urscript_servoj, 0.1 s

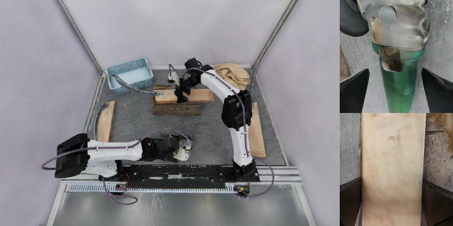R joints 25 130 116 -53 -39 -56, 422 -6 117, 0 70 -71, 100 0 0, 80. L joints -73 77 37 -18 -17 34, 143 49 60, 41 -41 -82, -87 11 -49, 78. Camera -113 13 855, 49 3 -87, 1 -100 -3
servoj([0.4429, 2.2629, 2.0274, -0.9296, -0.6734, -0.9722]) # right
rq_move(18) # right
servoj([-1.2822, 1.3501, 0.6507, -0.3115, -0.2885, 0.5909]) # left
rq_move(25) # left

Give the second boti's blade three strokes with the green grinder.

servoj([0.4426, 2.2697, 2.0167, -0.9381, -0.6666, -0.9760]) # right
rq_move(137) # right
servoj([-1.2682, 1.4029, 0.6161, -0.2377, -0.2841, 0.5969]) # left
